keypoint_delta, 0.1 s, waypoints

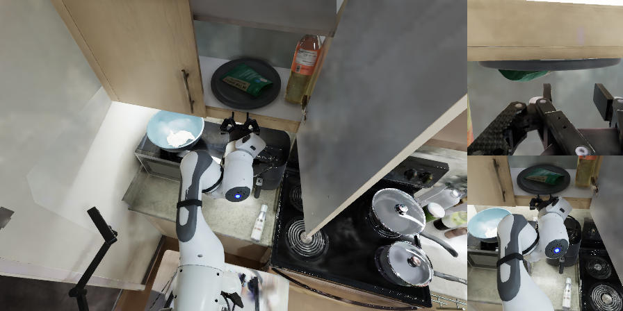R 25 638 588, 4 14 99, -100 0 4, 49. Camera 1320, 0 84 54, 100 0 0

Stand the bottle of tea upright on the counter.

R504475508496501500505501500
